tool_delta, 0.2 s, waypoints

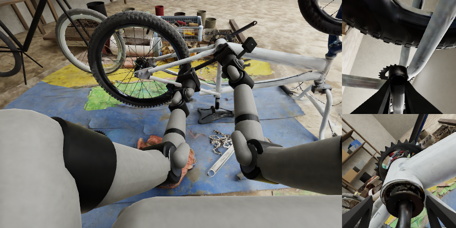R 228 339 711, -2 2 100, 73 69 0, 65. L 94 416 680, 25 -13 96, -46 -89 0, 16. Base. Camera 786, -1 72 70, 100 1 0

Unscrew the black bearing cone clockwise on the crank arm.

R500505498500501479501 L500500500500500500494 B500500500
